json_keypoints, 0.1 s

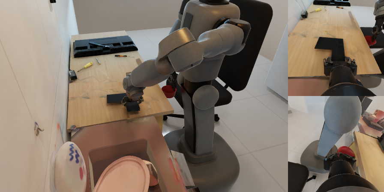R 45 -194 -39, 8 72 -69, 94 17 28, 6. L 380 -29 25, -6 -56 -83, -100 3 5, 75. Camera 562 909 754, -21 -79 -57, -97 26 0
{"right": {"points": [35.9, -279.6, 44.3, 32.4, -196.0, -42.7, 57.4, -191.4, -35.3]}, "left": {"points": [387.1, 37.9, 124.0, 332.8, -27.5, 26.9, 427.5, -30.5, 22.3]}}

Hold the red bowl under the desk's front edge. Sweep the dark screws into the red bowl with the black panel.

{"right": {"points": [36.4, -281.7, 59.4, 35.8, -197.5, -26.6, 54.6, -193.9, -21.0]}, "left": {"points": [389.1, 36.2, 121.2, 354.2, -29.6, 23.3, 408.3, -31.4, 20.3]}}
